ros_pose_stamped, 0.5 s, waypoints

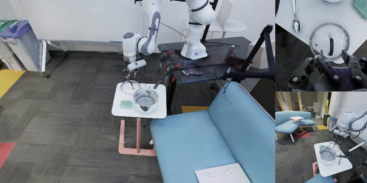R 541 134 118, -1 1 -100, 93 37 -1, 50. Camera 662 1035 873, -13 -69 -71, -98 19 0
pose: {position: {x: 0.5412, y: 0.1344, z: 0.1180}, orientation: {x: -0.563, y: -0.826, z: 0.000, w: 0.007}}
gripper: {position: 0.0503}

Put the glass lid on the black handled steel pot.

pose: {position: {x: 0.5484, y: 0.1298, z: 0.0600}, orientation: {x: -0.567, y: -0.824, z: 0.003, w: 0.001}}
gripper: {position: 0.0497}
